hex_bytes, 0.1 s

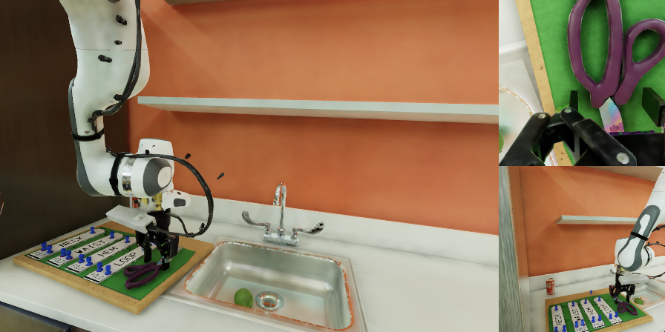R -239 387 627, -1 100 0, -88 -1 47, 62. Camera 532, 1 16 99, 100 -5 0

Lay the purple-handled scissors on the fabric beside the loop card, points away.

8027FF7E4800800800406
